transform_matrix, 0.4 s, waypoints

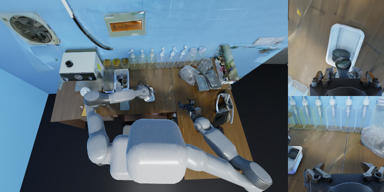R 416 -340 213, 79 21 -58, 25 -97 0, 89. L 527 -21 134, 40 -14 -91, -39 87 -31, 48. Camera 44 -6 1276, 35 1 -94, 1 -100 0
right matrix: 0.560 0.254 0.789 0.416 0.144 -0.967 0.209 -0.340 0.816 -0.004 -0.578 0.213; gripper: 0.089
left matrix: -0.829 -0.389 0.401 0.527 -0.475 0.868 -0.141 -0.021 -0.294 -0.307 -0.905 0.134; gripper: 0.048

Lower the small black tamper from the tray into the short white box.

left matrix: -0.785 -0.189 0.589 0.488 -0.183 0.981 0.070 -0.058 -0.591 -0.053 -0.805 0.101; gripper: 0.003
